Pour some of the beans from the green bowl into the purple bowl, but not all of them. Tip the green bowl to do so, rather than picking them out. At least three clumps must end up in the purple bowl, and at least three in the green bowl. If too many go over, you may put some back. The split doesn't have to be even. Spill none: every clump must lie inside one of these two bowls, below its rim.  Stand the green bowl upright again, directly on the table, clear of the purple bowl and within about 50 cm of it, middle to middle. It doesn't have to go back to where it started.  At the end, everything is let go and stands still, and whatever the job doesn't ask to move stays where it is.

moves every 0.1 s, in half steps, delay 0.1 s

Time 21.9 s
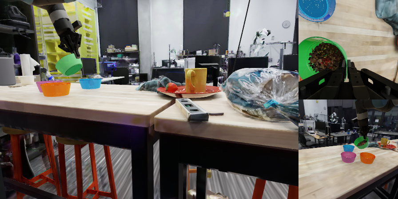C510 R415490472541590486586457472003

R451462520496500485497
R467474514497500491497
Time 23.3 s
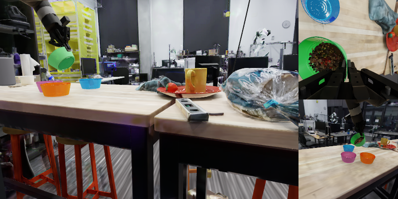C510 R406484475551584481579445473003

R470520495478512471497
R466520497477512466497
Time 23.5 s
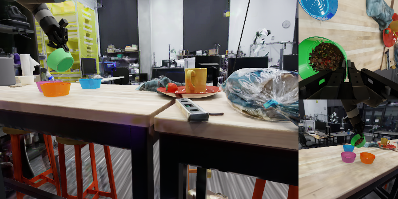C510 R404486475556579474574438474003

R461516501479508460497
R458512506479504455497
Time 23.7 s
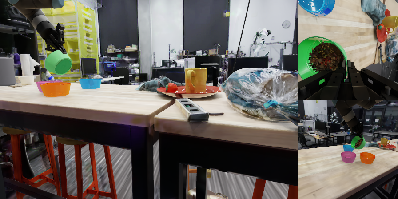C510 R401487474563570467566429476003

R452508514482496452497
R451506520485492454497
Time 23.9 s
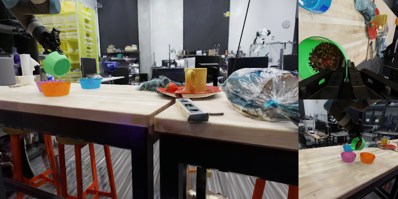C510 R397488475572558462555419481003

R450506525490486457497
R453506527494486462497
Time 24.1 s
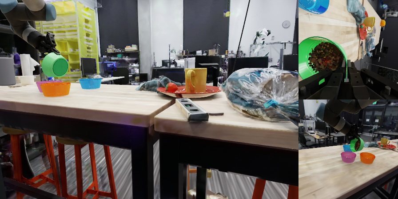C510 R392488477581545462543411486003

R456506526495484468497
R466506523497486476497
